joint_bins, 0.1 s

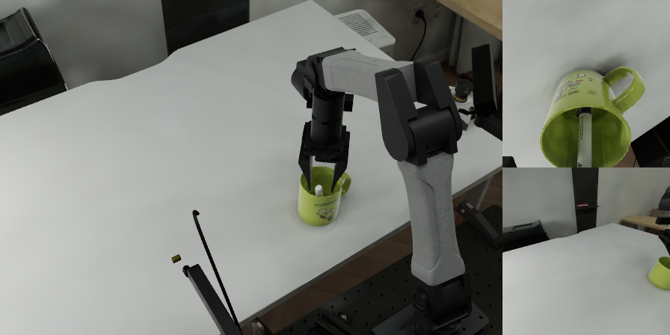R joints -8 119 92 -67 0 35, 340 -24 116, -7 1 -100, -68 -73 4, 40. Camera -238 510 994, 58 -37 -73, -54 -84 0

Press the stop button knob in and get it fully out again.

128 128 128 128 128 128 137
